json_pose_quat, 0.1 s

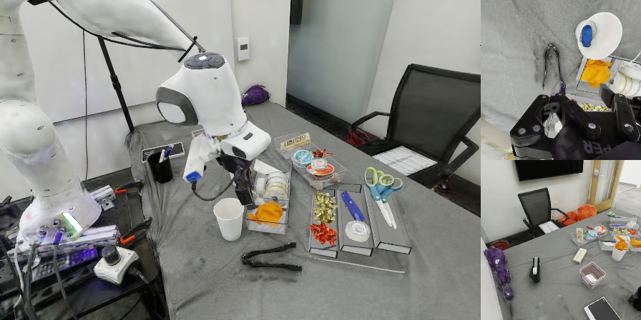R 456 -319 195, 21 -4 -98, 44 90 6, 60. Camera 250 -729 623, 34 75 -57, 89 -44 -6
{"arm": {"position": [0.456, -0.319, 0.195], "rotation": [0.105, 0.228, 0.968, 0.006], "gripper": 0.060}}

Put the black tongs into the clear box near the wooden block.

{"arm": {"position": [0.489, -0.383, 0.146], "rotation": [0.021, 0.224, 0.974, -0.003], "gripper": 0.075}}
